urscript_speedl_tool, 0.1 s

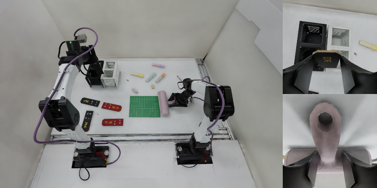R 216 829 428, -34 94 -4, 6 -2 -100, 42. L -306 579 614, 5 52 85, 99 -16 4, 49. Camera 852, 0 85 52, 100 0 0

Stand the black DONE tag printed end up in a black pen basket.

speedl(in_tool([0.000, 0.000, 0.000, 0.00, 0.00, 0.00]), a=5) # right
rq_move(133) # right
speedl(in_tool([-0.030, -0.026, 0.037, 0.03, -0.06, 0.18]), a=5) # left
rq_move(144) # left
